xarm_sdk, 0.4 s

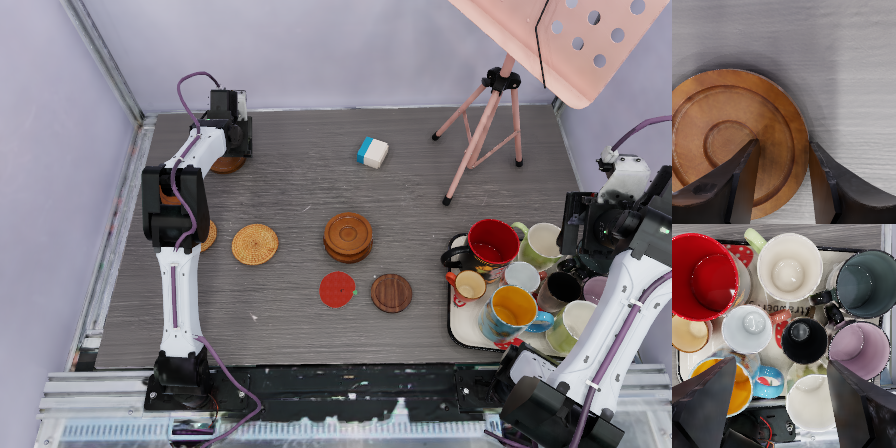R 193 -392 255, 63 -6 -77, -8 -100 1, 65. L 590 280 21, 63 5 -78, 1 -100 -6, 36. Camera -172 10 951, 50 2 -86, -1 -100 -2
right.set_servo_cartesian([193.2, -391.6, 255.1, 179.4, -39.3, -4.1])
right.set_gripper_position(639)
left.set_servo_cartesian([590.1, 280.0, 21.4, -175.9, -38.7, -2.2])
left.set_gripper_position(356)

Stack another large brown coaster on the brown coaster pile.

right.set_servo_cartesian([193.3, -391.6, 255.1, 179.3, -39.4, -4.1])
right.set_gripper_position(642)
left.set_servo_cartesian([585.2, 278.8, 63.5, -176.1, -37.8, -1.9])
left.set_gripper_position(222)
